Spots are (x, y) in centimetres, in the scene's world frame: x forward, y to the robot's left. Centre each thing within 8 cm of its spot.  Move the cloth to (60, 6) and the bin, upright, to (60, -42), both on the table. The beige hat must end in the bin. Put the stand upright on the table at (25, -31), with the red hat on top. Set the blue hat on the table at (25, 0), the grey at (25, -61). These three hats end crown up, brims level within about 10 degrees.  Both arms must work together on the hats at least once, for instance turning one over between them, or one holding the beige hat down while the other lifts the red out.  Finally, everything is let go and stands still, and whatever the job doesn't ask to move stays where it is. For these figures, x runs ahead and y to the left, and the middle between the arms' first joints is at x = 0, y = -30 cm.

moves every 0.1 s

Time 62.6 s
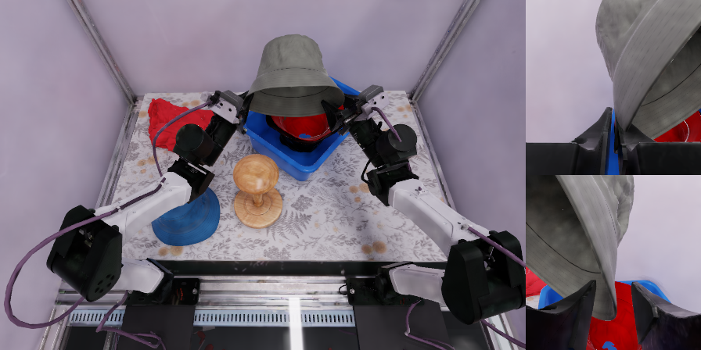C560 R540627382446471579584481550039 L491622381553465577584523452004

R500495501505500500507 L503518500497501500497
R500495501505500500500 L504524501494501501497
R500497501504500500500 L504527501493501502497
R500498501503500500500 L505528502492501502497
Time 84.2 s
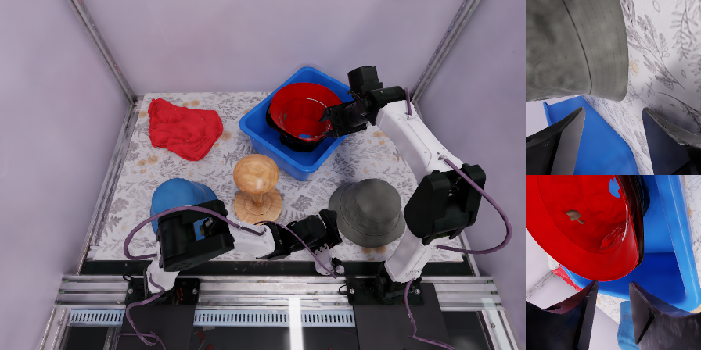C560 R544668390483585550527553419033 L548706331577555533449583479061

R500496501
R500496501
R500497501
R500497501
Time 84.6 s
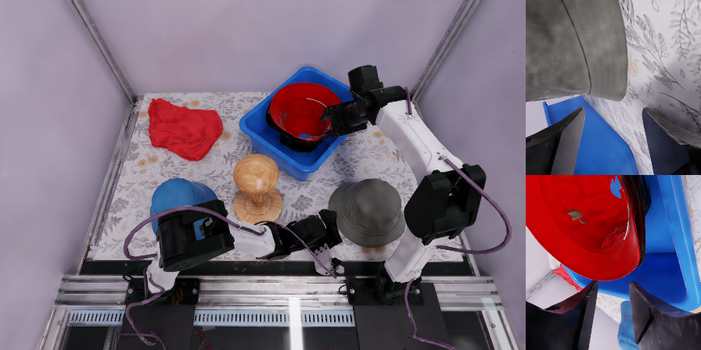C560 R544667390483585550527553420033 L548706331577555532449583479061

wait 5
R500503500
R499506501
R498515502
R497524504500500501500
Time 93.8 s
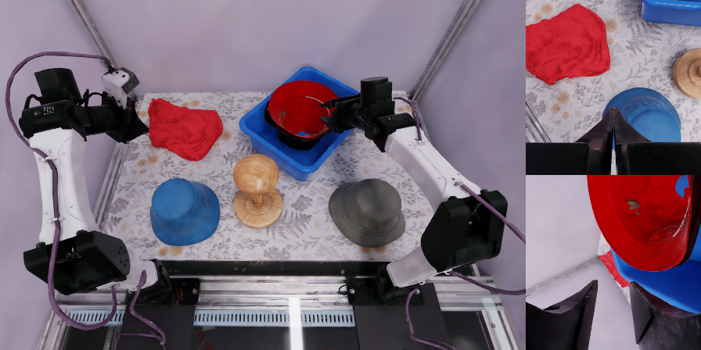C560 R542656395473560575517580443034 L425639368548558566582499442000

R500541494463499487500
R501541487468498487500
R503535483473499489500
R505525482482499491500
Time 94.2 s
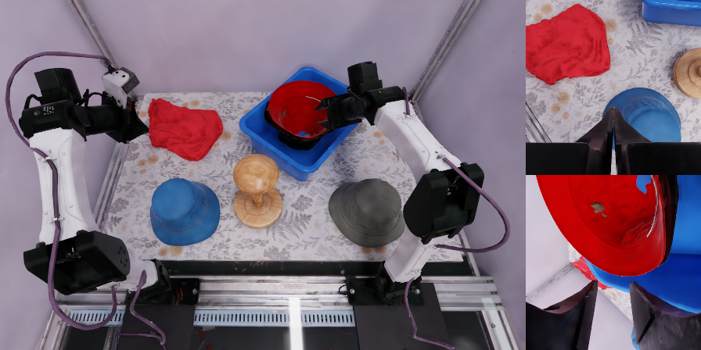C560 R541664396477579557523561424034 L425639368548558566582499442000

R505515486488499493500
R504509490493499494500
R503506494496499495500
R502506496497499496500
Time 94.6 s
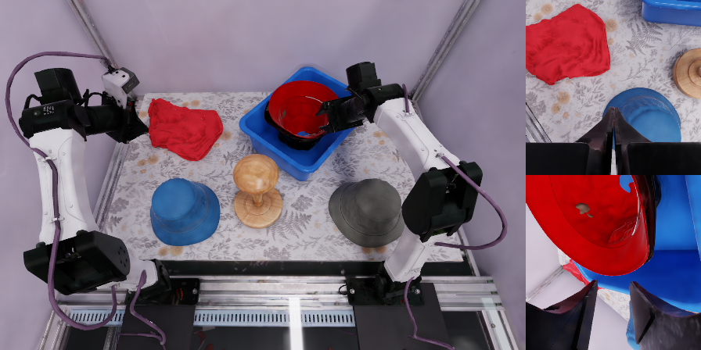C560 R541665393479582553524556421034 L425639368548558566582499442000

R501506497497499496500
R501505498497499497500
R501504499498499497500
R501502499
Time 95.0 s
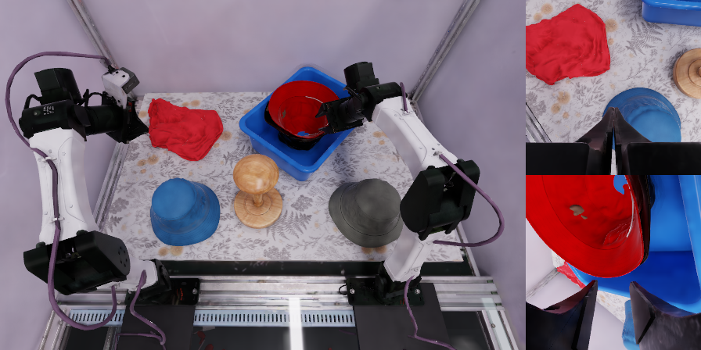C560 R542667393481584550526554420034 L425639368548558566582499442000

hold
hold
hold
R499499501
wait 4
R500503502
R500507502
R500518504
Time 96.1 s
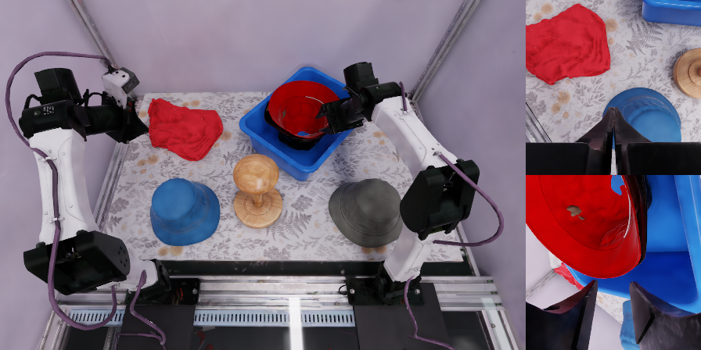C560 R542667393482585550527553420034 L425639368548558566582499442000

R500529505
R500540505
R500542506
R499530510
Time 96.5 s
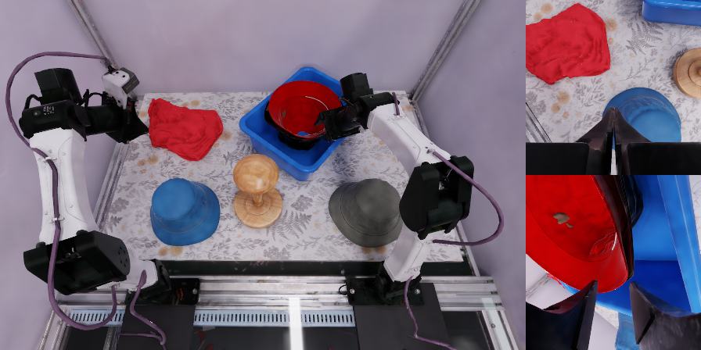C560 R542675393482586549528552419034 L425639368548558566582499442000

R498518513502501502500
R498508512503501502500
R499504509502501502500
R500502506
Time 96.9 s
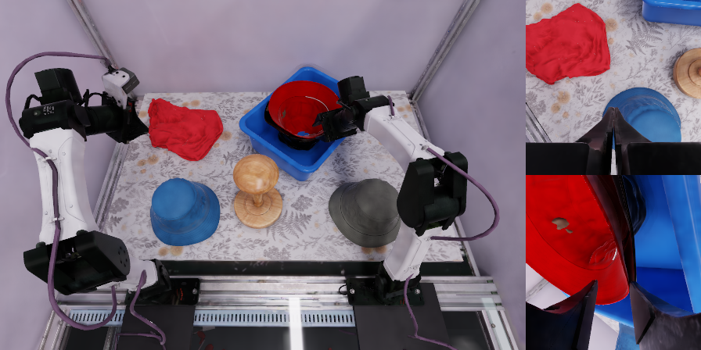C560 R541679395482585550527553420034 L425639368548558566582499442000

R500503504
R500502504
R500501504
R500501504
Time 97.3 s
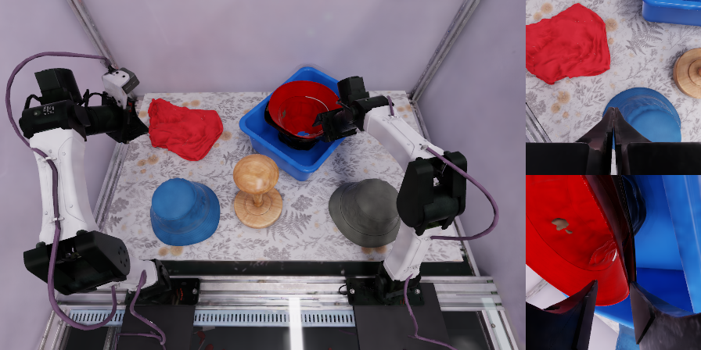C560 R541680395482585550527553420034 L425639368548558566582499442000

R500501504
R500501502
hold
hold
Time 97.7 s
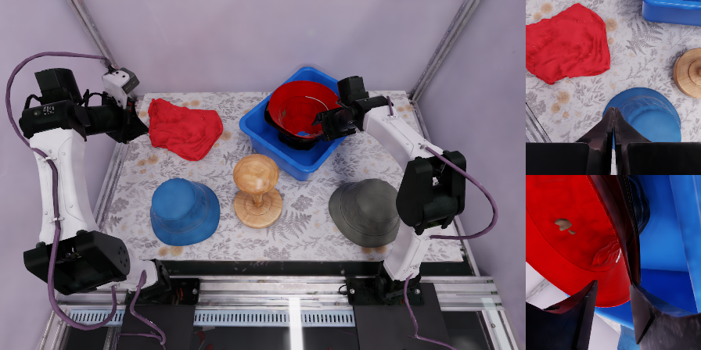C560 R541680396481584551527554420034 L425639368548558566582499442000

hold
R500502498
R500502498
R500502498
R500502498
R501502498
R501503499
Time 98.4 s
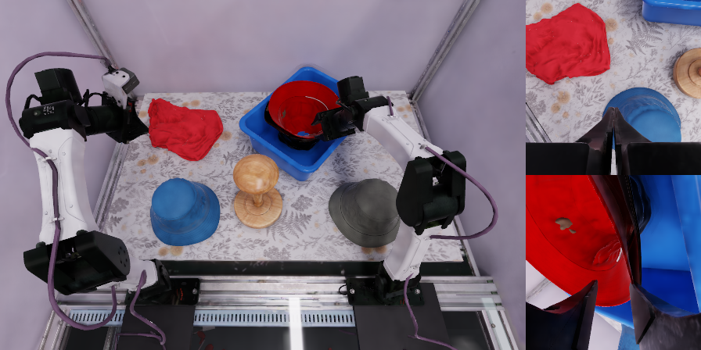C560 R540680396481584550526554420034 L425639368548558566582499442000

R500503500
R499502502
R499503504
R499502506
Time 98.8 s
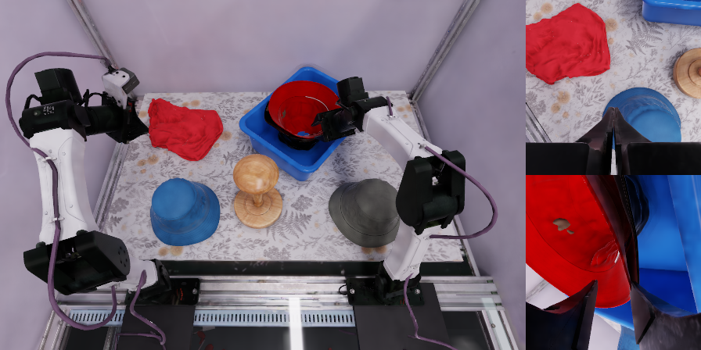C560 R540681396481585550527553420034 L425639368548558566582499442000

R498501508
R497498510
R496494512
R496490514503500500500
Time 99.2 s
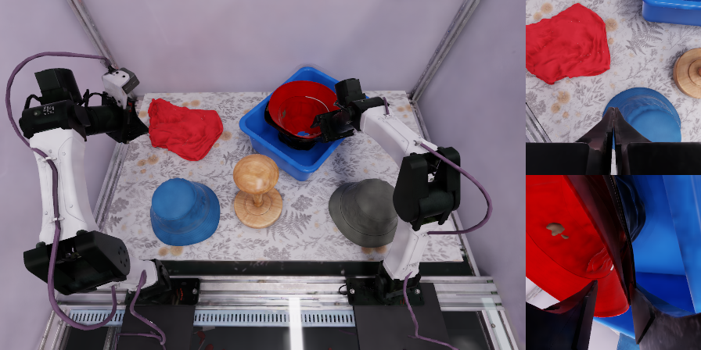C560 R540683397481586548527552419034 L425639368548558566582499442000

R497488514503500500500
R497489513
R498491512
R498494511
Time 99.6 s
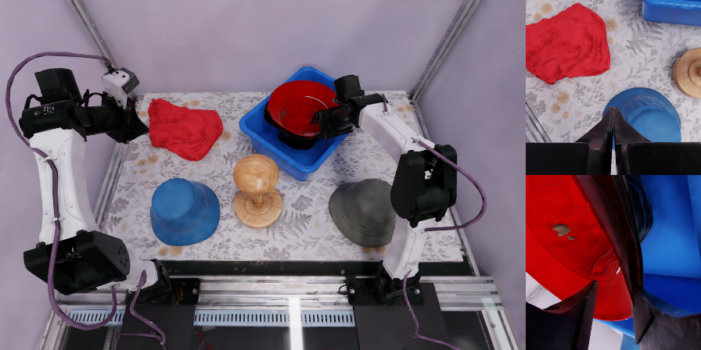C560 R540683400481585549527552419034 L425639368548558566582499442000

R498497511
R498499511
R497500512
R498499511504500500492
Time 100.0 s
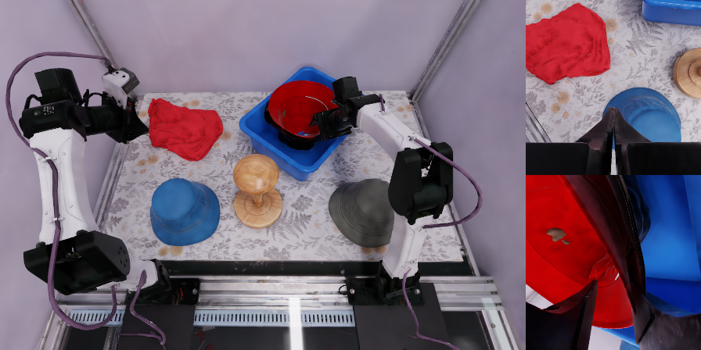C560 R540686400482587547527550418034 L425639368548558566582499442000

R498498510505500500492
R499497507505500500483
R500500503505500500488
R501501499504500500483
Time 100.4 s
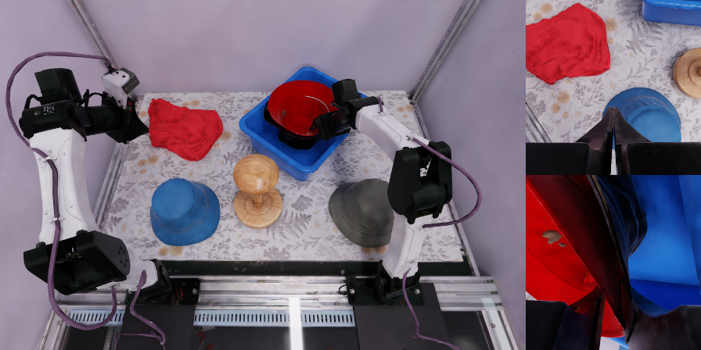C560 R540689400482587546527549417015 L425639368548558566582499442000

R502498498505500500490
R501490500506500500487
R501487500506500500493
R501479500506500500495
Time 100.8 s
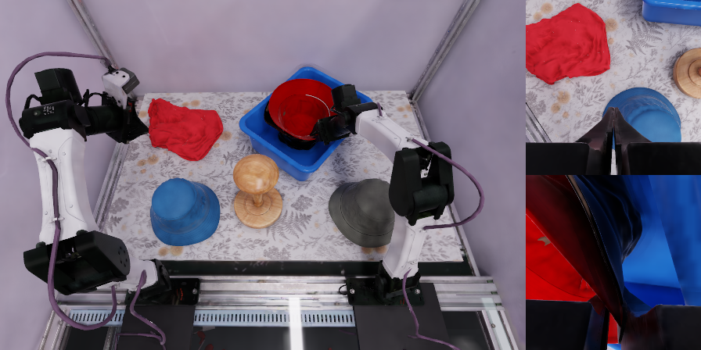C560 R540691399481586547526551418005 L425639368548558566582499442000

R501470500508500501500
R502456500511500502500
R502442499514500503496
R502424497522500506496
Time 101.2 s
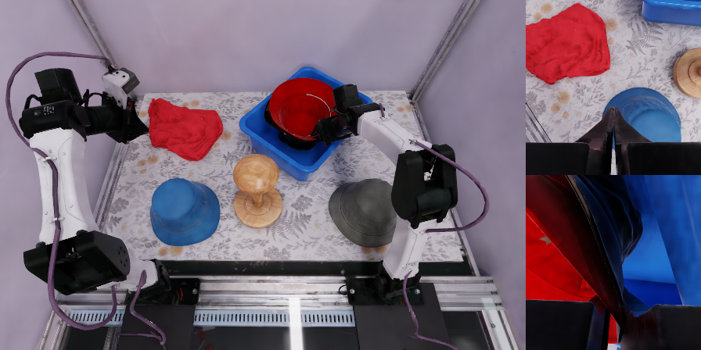C560 R540687398481585549526553419004 L425639368548558566582499442000

R502411495530500508497
R502408494536499511497
R501406501541500512497
R499418509538500512497
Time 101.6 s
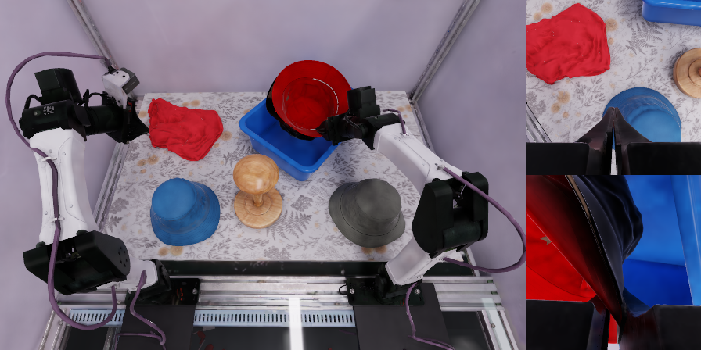C560 R542671392476571566522570432004 L425639368548558566582499442000

R498429514534500511497
R497443515526500508497
R498453513520500506497
R498457511516500505497
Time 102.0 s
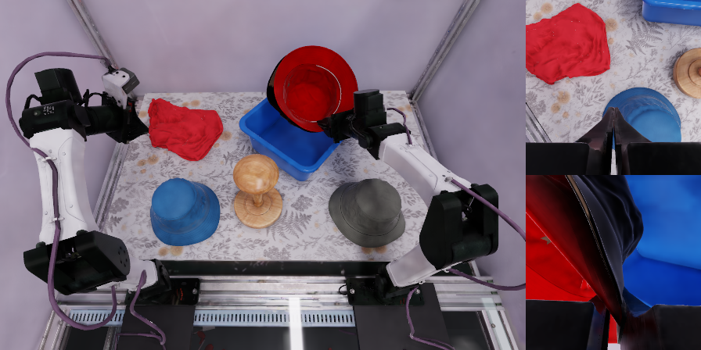C560 R541666393473561575519579442004 L425639368548558566582499442000

R499458509515500504497
R499460508514500504497
R499460508514499504497
R499462507513499504497
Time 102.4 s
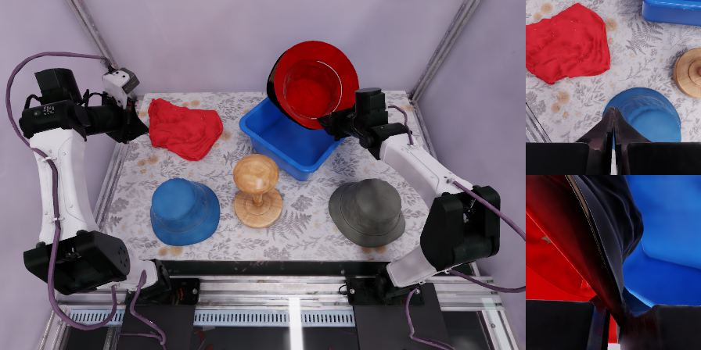C560 R541662394472557578518582446004 L425639368548558566582499442000

R499469506511500503497
R499480505507500502497
R498491504503500501497
R499499503
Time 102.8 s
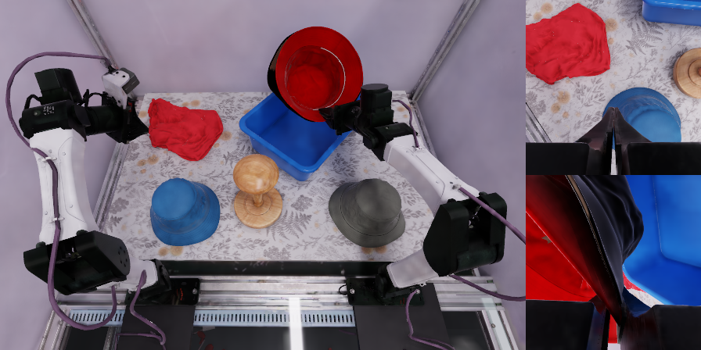C560 R541655395471549582515587453004 L425639368548558566582499442000

R499501502
R499501502
R499501502
R499501502
R500503501
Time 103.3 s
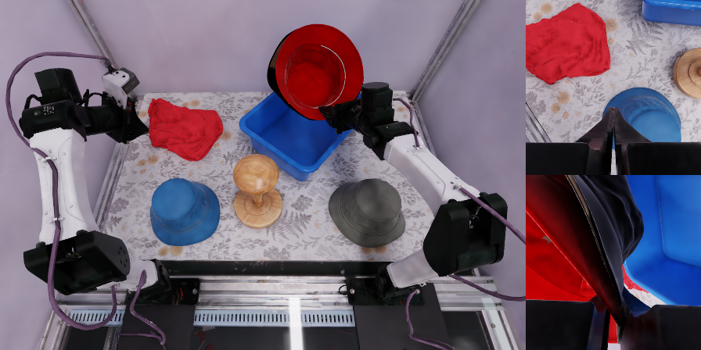C560 R541654396471548583515588454004 L425639368548558566582499442000

R500506500
R500508500
R500508500
R500507499
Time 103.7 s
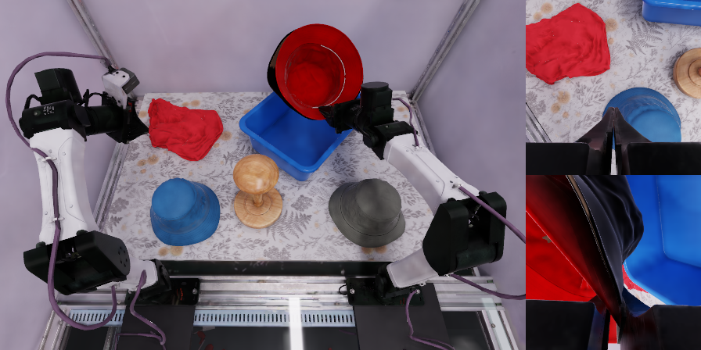C560 R541655396471549582515587454004 L425639368548558566582499442000

R500505499
R500503498
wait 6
R501505500497500498497
R501510501494500497497
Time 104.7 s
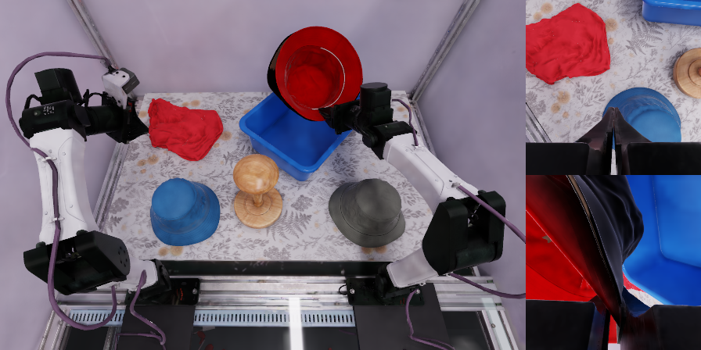C560 R541656395471551581516586452004 L425639368548558566582499442000

R502522502486500494497
R502532505479500492497
R503543504474500490497
R504551501470499488497
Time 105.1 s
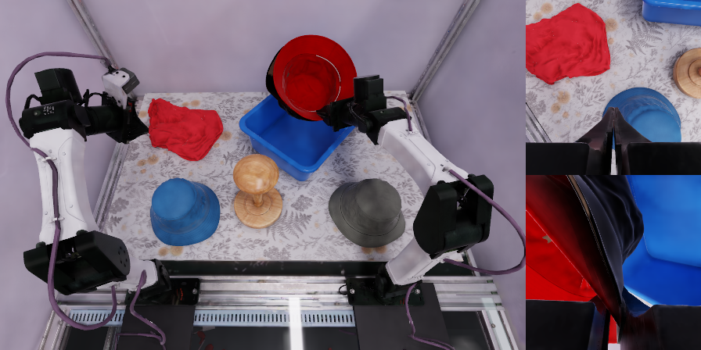C560 R540662399474565572519576438004 L425639368548558566582499442000

R505557496469499488497
R505558494469499487497
R505551491475499489497
R506544489479499490497
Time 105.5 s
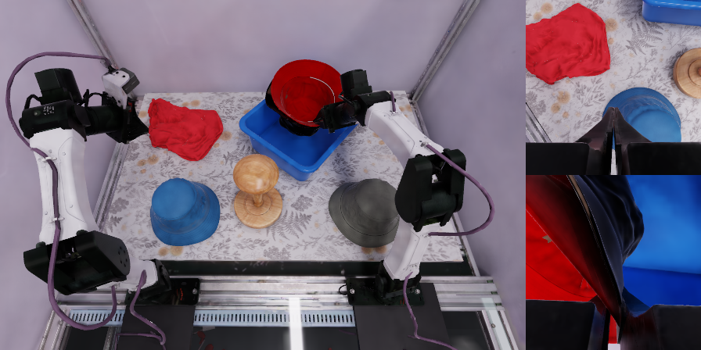C560 R541677401480582553524557421004 L425639368548558566582499442000

R505534487486499493497
R503525489492499495497
R502521491496498496497
R502522492497498496497
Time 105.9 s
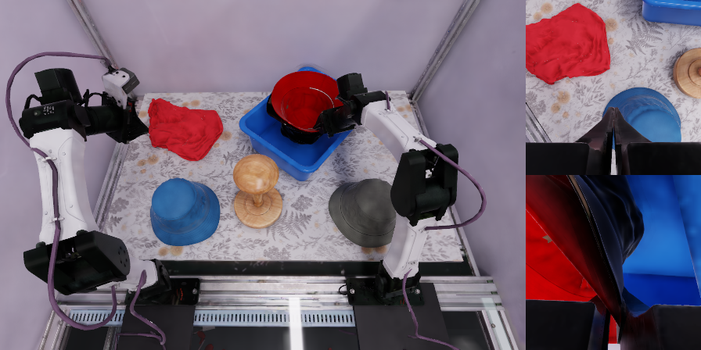C560 R542683400482586547525550417004 L425639368548558566582499442000

R502524492497498496497
R501521493497498497497
R501517495498498497532
R501514495498498497532
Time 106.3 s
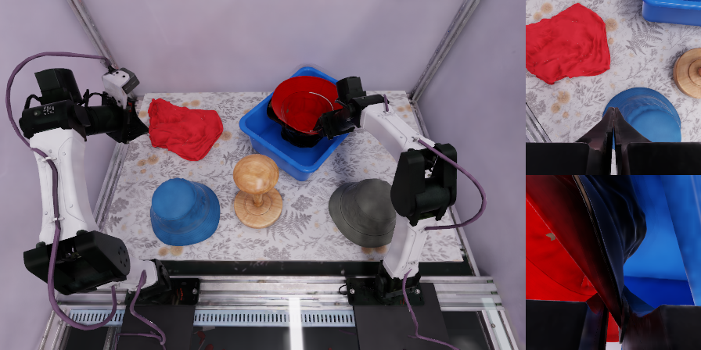C560 R542685400482586548525551418020 L425639368548558566582499442000

R501515494497498497527
R502517490495498496500
R502517489495498496500
R502517490495499496500
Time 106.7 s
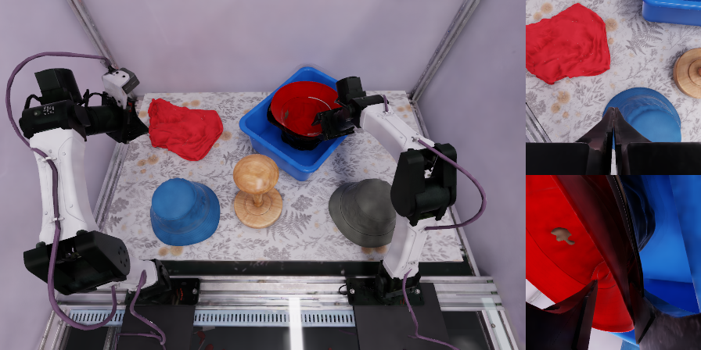C560 R542685400482586548526551418034 L425639368548558566582499442000

R502515491496499497500
R502510494497500498500
R501506496
R501504498
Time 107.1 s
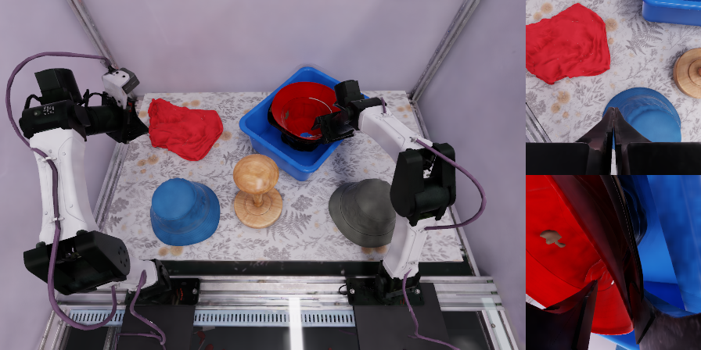C560 R542688398483587546528549417034 L425639368548558566582499442000

R501503498
R502499497
R502496496
R503488492
R505480487
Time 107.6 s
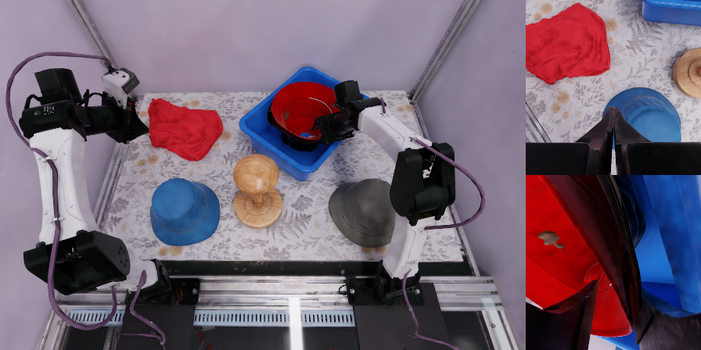C560 R542689398484588545528548417034 L425639368548558566582499442000

R506472484
R506463482
R506451484503500501500
R505443485506501502500
